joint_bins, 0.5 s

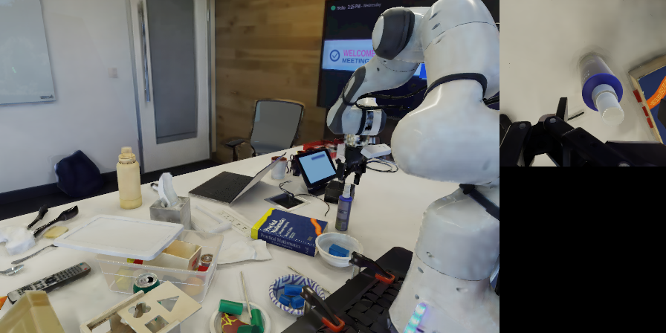R joints -48 45 1 -95 0 139 -42, 487 464 186, -3 -2 -100, -99 10 3, 88. Camera -559 -98 652, 64 69 -33, 74 -67 3

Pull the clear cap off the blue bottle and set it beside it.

128 128 128 128 128 128 128 100
